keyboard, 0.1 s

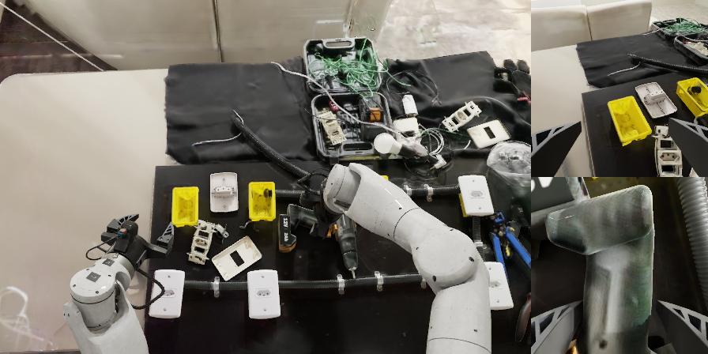R 158 1221 462, -20 98 4, 28 1 96, 64. L -253 1046 392, 23 55 80, 96 -1 -27, 90. Camera 1244, 1 90 44, 100 -1 0

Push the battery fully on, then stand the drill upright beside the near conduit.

R> x41
